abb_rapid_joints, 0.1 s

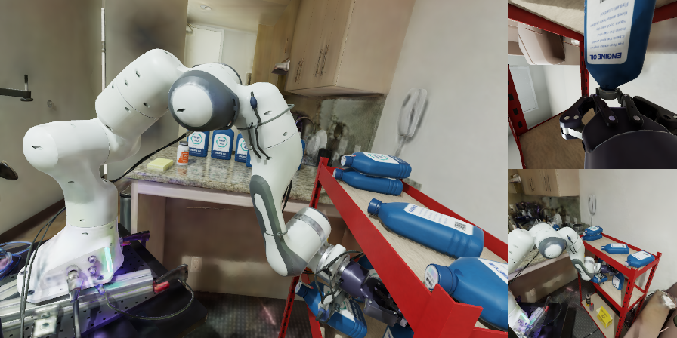R joints -68 48 19 -104 -142 110 150, 382 -692 -47, -1 -100 -7, 100 -1 1, 40. Camera -196 -661 342, 75 61 -27, 66 -74 15
MoveAbsJ [-67.6,47.5,18.6,-104.5,-141.6,110.0,150.0], vmax, fine, tool0;
g_MoveTo 40.4;

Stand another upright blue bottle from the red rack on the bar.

MoveAbsJ [-67.6,40.2,19.9,-114.6,-135.3,105.1,150.6], vmax, fine, tool0;
g_MoveTo 0.4;
